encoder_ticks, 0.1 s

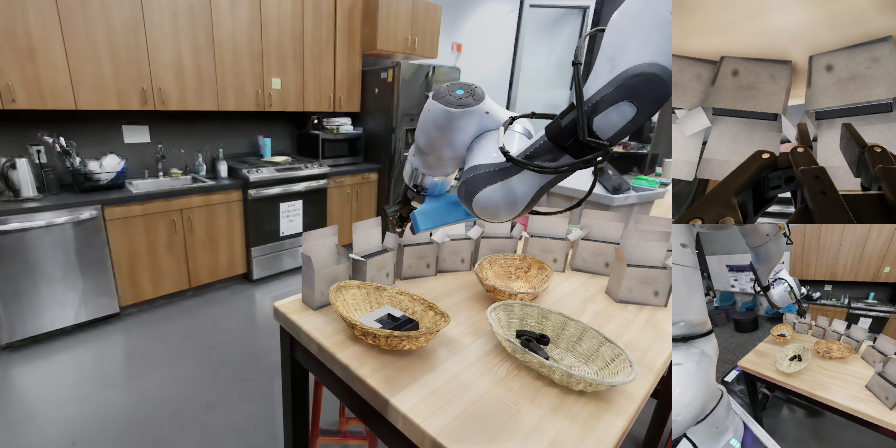R joints -33 6 37 -124 -51 156 55, 665 21 166, 54 -24 -81, 22 97 -14, 28. Camera 77 516 423, 84 -45 -31, -47 -88 1
1671,2115,2465,642,1470,3821,2676,28

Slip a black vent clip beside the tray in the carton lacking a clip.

1657,2006,2470,581,1743,3728,2456,29
